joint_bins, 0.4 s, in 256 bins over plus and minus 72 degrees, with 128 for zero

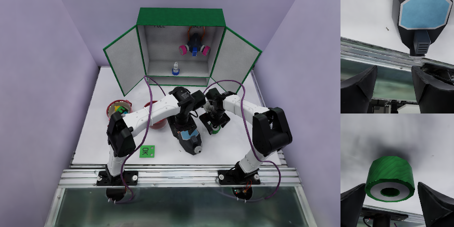R joints 20 99 64 -55 0 -9, 250 -217 40, 0 0 -100, 49 -87 0, 81. L joints -57 113 109 -84 -1 -77, 175 -24 153, 1 -1 -100, 34 -94 1, 57. Camera -107 37 850, 49 0 -87, -1 -100 0

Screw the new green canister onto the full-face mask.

128 128 128 128 128 128 255 128 128 128 128 128 128 181
